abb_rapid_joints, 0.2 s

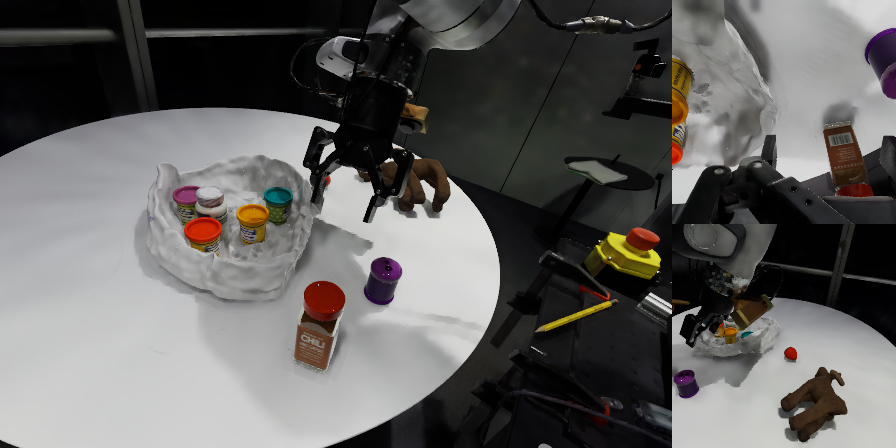R joints -10 18 19 -131 35 139 -121, 482 160 117, -14 46 -88, -98 -18 6, 74. Camera 278 477 366, 45 -68 -58, -77 -63 14
MoveAbsJ [-10.4,18.5,19.3,-131.0,35.0,139.5,-120.5], vmax, fine, tool0;
g_MoveTo 74.0;

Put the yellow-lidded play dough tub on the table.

MoveAbsJ [-4.3,20.6,16.2,-125.0,26.6,141.9,-103.9], vmax, fine, tool0;
